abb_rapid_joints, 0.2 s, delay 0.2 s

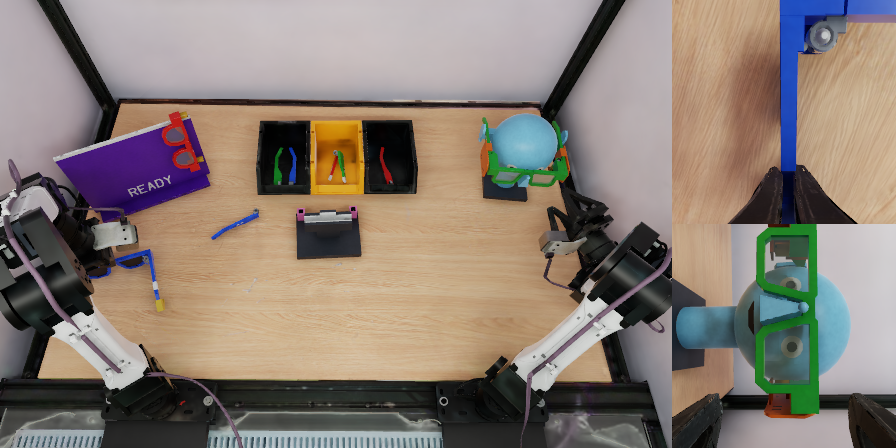R joints -48 118 38 78 -73 -91, 367 -470 132, 90 43 0, 0 0 100, 66. L joints 35 104 67 -56 10 104, 269 448 50, 6 -17 -98, -94 -33 0, 7. Camera -164 -6 964, 50 -1 -87, 0 -100 1
T_ROB_R: MoveAbsJ [-47.5,118.4,38.4,78.5,-73.1,-91.2], vmax, fine, tool0;
T_ROB_R: g_MoveTo 65.9;
T_ROB_L: MoveAbsJ [34.5,104.3,67.0,-55.8,10.3,104.5], vmax, fine, tool0;
T_ROB_L: g_MoveTo 6.8;

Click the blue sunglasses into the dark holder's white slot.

T_ROB_R: MoveAbsJ [-40.8,91.2,23.8,48.7,-59.9,-88.4], vmax, fine, tool0;
T_ROB_R: g_MoveTo 29.6;
T_ROB_L: MoveAbsJ [33.5,101.1,72.0,-63.7,10.4,103.5], vmax, fine, tool0;
T_ROB_L: g_MoveTo 0.0;
